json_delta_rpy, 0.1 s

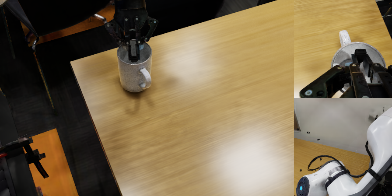R 536 139 120, -20 -57 -80, -95 30 3, 17. Camera 288 -441 798, 26 53 -81, 90 -44 0

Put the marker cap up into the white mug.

{"arm": {"grip": 0.00}}
